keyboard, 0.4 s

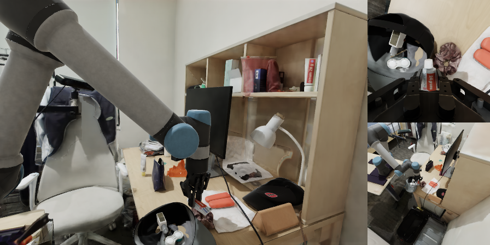R 49 342 565, -1 100 0, 70 0 72, 27. Camera 451, 0 14 99, 100 -3 0

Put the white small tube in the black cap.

> a63 f5 s28 i1 e11 x27
